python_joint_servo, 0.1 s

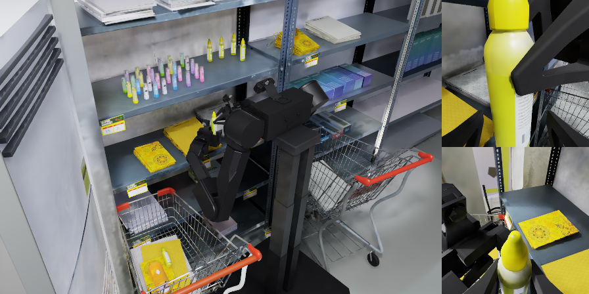R joints -35 21 56 -127 -42 -12 51, 336 70 272, 43 85 -31, 89 -45 0, 27. L joints 1 -18 -4 113 48 -49 -35, 336 69 217, 41 -91 0, -91 -41 1, 59. Camera -904 1084 1214, 63 -53 -56, -65 -76 0
right.servo_j([-0.616, 0.373, 0.969, -2.223, -0.727, -0.210, 0.883])
right.gripper.move(0.027)
left.servo_j([0.024, -0.321, -0.067, 1.965, 0.844, -0.852, -0.619])
left.gripper.move(0.059)

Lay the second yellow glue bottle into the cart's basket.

right.gripper.move(0.000)
left.servo_j([0.038, -0.316, -0.070, 1.965, 0.834, -0.853, -0.615])
left.gripper.move(0.017)
